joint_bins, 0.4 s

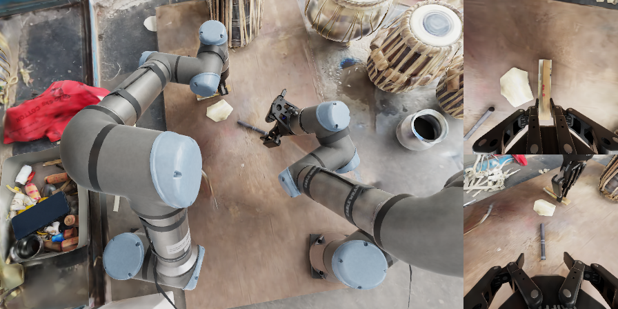R joints -55 -100 -141 -2 106 -28, 420 -89 67, 21 47 -86, 91 -41 0, 88. L joints -98 -118 -99 -54 90 -118, 584 81 31, -1 0 -100, 94 33 -1, 26. Camera 82 -3 968, 26 4 -97, 3 -100 -3

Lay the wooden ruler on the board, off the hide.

127 132 128 125 128 127 255 129 126 129 129 128 129 0
